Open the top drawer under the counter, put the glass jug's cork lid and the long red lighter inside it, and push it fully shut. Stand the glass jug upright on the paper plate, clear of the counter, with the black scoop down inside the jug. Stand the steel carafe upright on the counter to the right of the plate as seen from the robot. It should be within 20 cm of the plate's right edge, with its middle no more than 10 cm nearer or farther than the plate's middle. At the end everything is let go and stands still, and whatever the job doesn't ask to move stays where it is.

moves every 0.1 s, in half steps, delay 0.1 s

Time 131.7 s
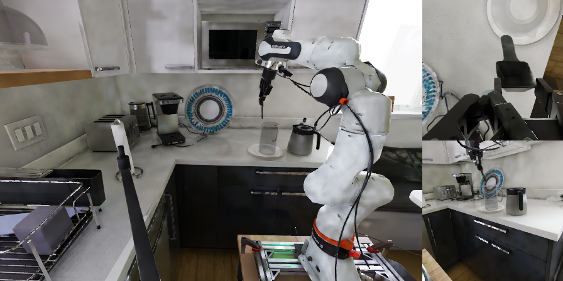C523 R576550533487597522506523403045e607516404

R535502512491510506490
R530500512493508505490
R527500509493506505490
R526502507493506503490
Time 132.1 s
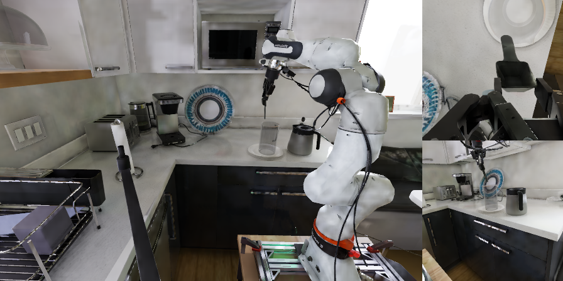C523 R580550534486597520500520402045e608517407

R526502507494506502490
R525502509494506502490
R520502507497504503490
R515502505
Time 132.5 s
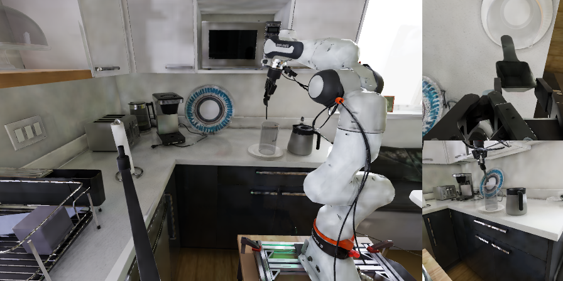C523 R583550535486597518497518402045e608518409

R512502502
R510502503
R509502501
R510502503
R507502501
